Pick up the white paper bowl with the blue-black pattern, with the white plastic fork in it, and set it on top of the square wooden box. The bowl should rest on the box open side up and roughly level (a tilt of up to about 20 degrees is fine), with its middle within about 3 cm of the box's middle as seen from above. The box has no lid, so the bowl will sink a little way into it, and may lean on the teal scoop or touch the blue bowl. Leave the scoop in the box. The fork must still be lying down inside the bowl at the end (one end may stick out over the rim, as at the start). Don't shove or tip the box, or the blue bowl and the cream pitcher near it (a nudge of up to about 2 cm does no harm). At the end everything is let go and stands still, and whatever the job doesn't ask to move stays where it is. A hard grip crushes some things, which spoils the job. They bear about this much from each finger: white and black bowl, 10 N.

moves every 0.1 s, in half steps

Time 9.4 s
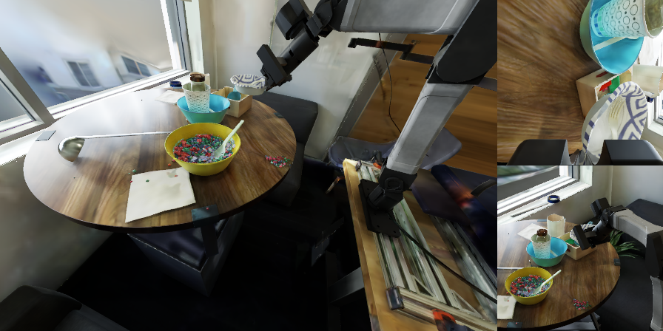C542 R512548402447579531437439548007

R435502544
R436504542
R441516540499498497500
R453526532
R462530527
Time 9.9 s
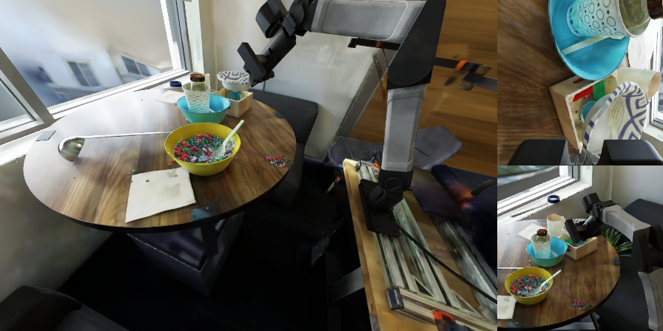C542 R499550410447578531437438547007

R469530521499498497500
R476524516
R485522509
R491518507
R491518505
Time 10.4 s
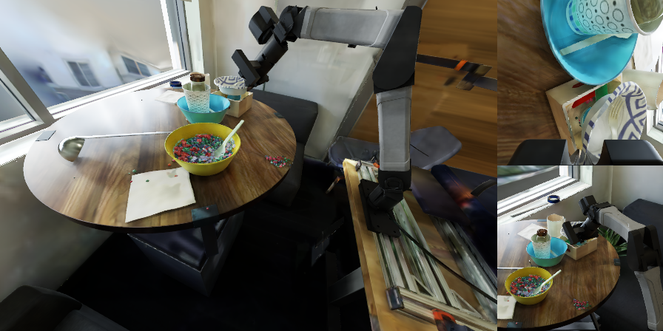C542 R496554412448580530436440548007

R493524506
R494522504
R494520504
R493514506
R493514506
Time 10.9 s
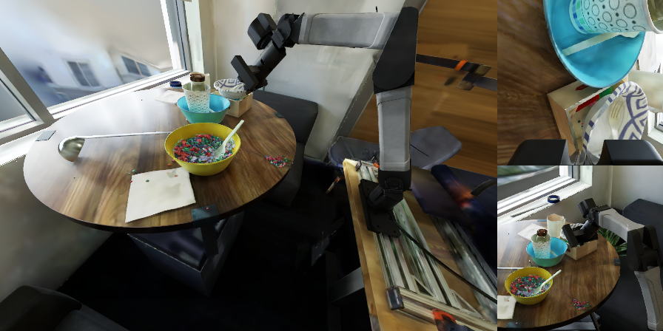C542 R496557413448580530435440547007

R497512503
R499508502
R500508500
R501508498
R501508498
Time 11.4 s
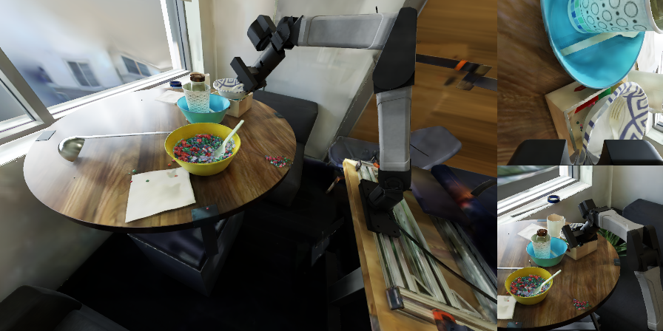C542 R495558413447579531436439547007

R503506499
R505504498
R505502498
R508502497
R507502499
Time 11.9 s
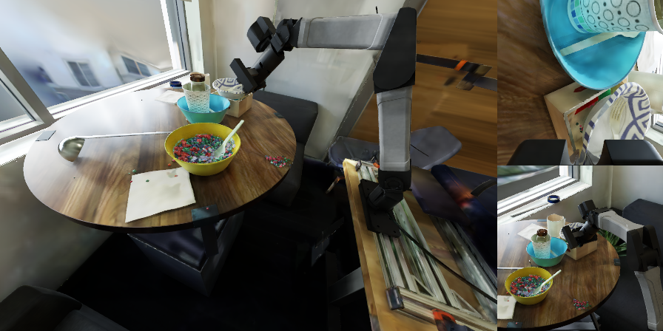C542 R495558413447578532436438546007

R507502499
R505502498
R505502498
R505502498
R505502498
R504502495
R504502495
R503502497
hold
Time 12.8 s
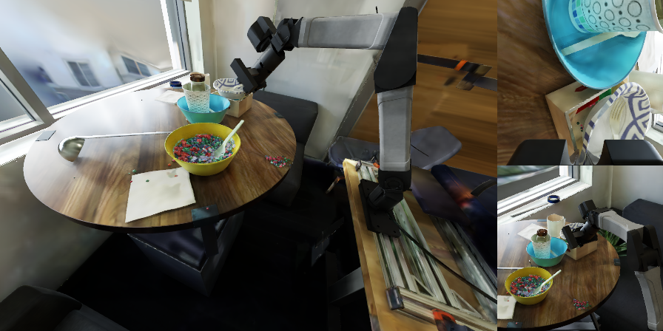C542 R495558413447579532436438546007

hold
hold
R500500500498500499513
R500498500498500499513
R497486501500500500513
R491470507504498506500
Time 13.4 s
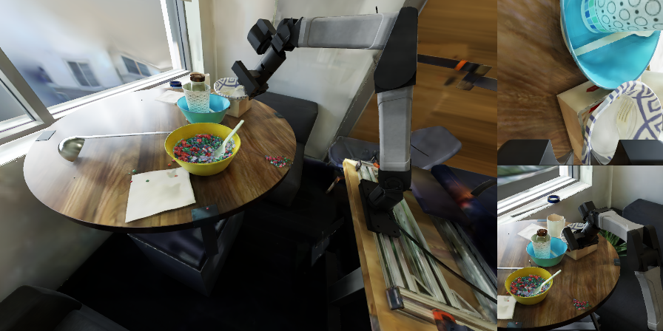C542 R498560411451582528434444549023

R493452506507498509507
R498440504509498510500
R511412496509498510525
R521380492510498513522
R524350489512498514536
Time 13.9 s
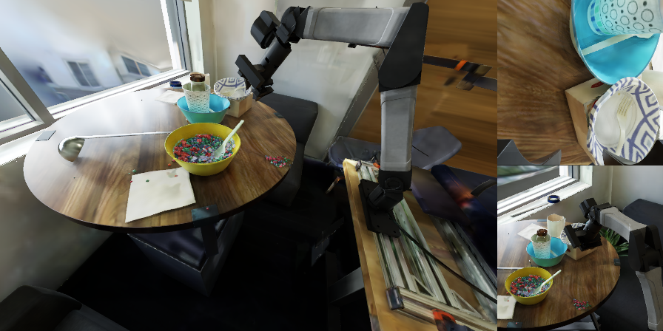C542 R502554408453584527432446550057

R526334490513498516520
R519374497512498514514
R511426500507498509500
R505474504505498504500
R494492508
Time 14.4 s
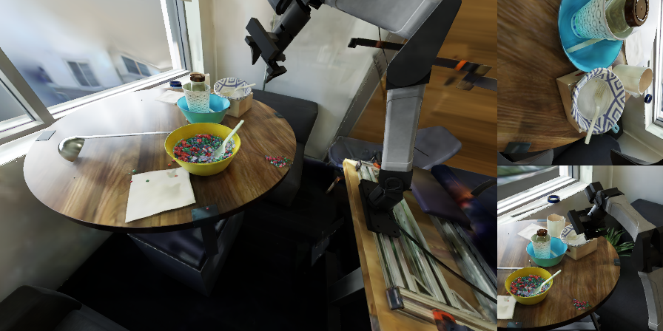C542 R506537406450582529434442549074

R488488512506496507500
R486486513506496507500
R486486513506498507500
R486486513506498507500
R486486512506498507500
